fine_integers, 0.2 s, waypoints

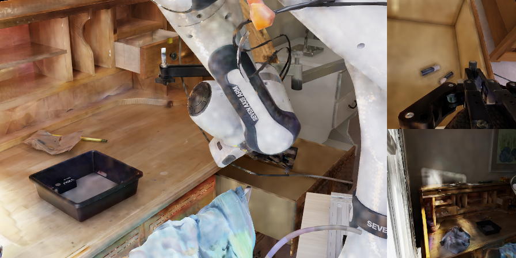R 182 -359 186, -45 -62 -64, -89 40 23, 10. Camera 108 661 715, 26 -88 -40, -96 -28 0
18161,-35938,18607,13412,-18582,3415,953

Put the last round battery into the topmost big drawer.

18879,-38799,16206,14395,-19641,3928,47
